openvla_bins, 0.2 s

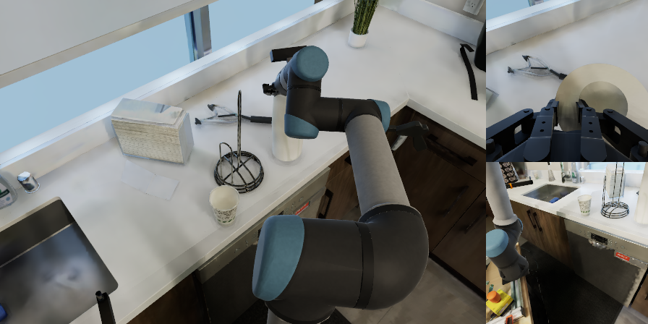R 106 -205 1059, -14 2 99, 98 -16 14, 17. Camera 1128, 0 -65 -76

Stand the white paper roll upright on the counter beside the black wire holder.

128 134 134 128 128 128 0
